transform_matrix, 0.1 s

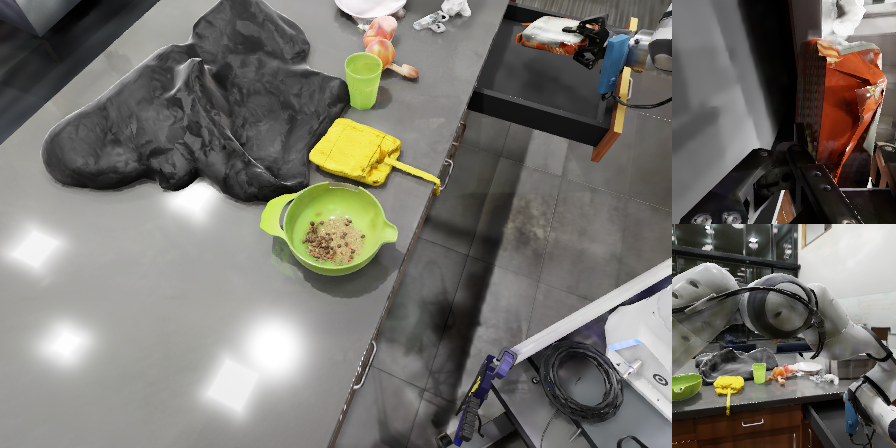R 684 -387 32, 92 24 -31, 31 5 95, 33. Camera 55 621 763, 46 -23 -86, -46 -89 -1
matrix: -0.247 0.309 0.919 0.684 0.969 0.051 0.243 -0.387 0.028 0.950 -0.312 0.032; gripper: 0.033

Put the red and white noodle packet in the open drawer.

matrix: -0.132 0.435 0.891 0.694 0.991 0.061 0.117 -0.380 -0.003 0.898 -0.439 -0.014; gripper: 0.000
